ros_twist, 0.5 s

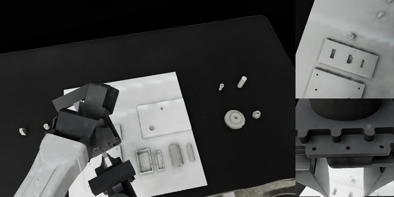R 333 69 84, 95 26 -18, 26 -97 0, 9. L 354 70 119, 36 8 -93, 28 -96 3, 43. Camera 145 -1 763, 44 -10 -89, -22 -98 0

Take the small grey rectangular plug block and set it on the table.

right_twist: {linear: {x: 0.000, y: 0.000, z: 0.000}, angular: {x: 0.00, y: 0.00, z: 0.00}}
right_gripper: {position: 0.000}
left_twist: {linear: {x: 0.000, y: 0.000, z: 0.000}, angular: {x: 0.00, y: 0.00, z: 0.01}}
left_gripper: {position: 0.042}
